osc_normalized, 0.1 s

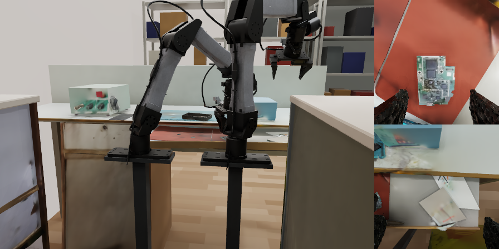R 275 -340 255, 48 2 -88, 2 -100 -2, 94. L 272 -131 46, 18 5 -98, 48 -88 4, 61. Camera -828 -113 300, 97 13 -21, 14 -99 0

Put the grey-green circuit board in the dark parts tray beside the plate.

[0.000, 0.000, 0.000, 0.000, 0.000, 0.000, -1.00, 0.001, 0.003, -0.030, 0.004, 0.004, 0.002, -0.31]
